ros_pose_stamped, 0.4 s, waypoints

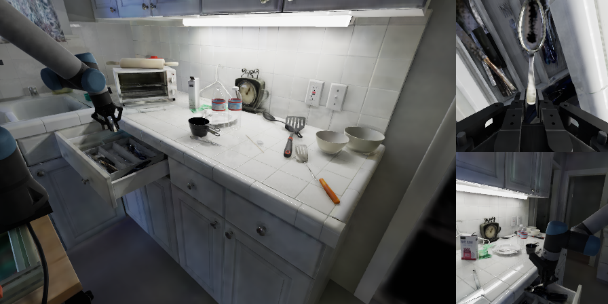R 381 232 241, 15 -9 -98, 93 -33 17, 12. Camera 67 -769 620, 64 61 -47, 70 -72 2
pose: {position: {x: 0.3807, y: 0.2324, z: 0.2413}, orientation: {x: 0.816, y: 0.571, z: 0.037, w: 0.080}}
gripper: {position: 0.0123}

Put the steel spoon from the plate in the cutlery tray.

pose: {position: {x: 0.4008, y: 0.2321, z: 0.1295}, orientation: {x: 0.715, y: 0.689, z: 0.009, w: 0.122}}
gripper: {position: 0.0000}
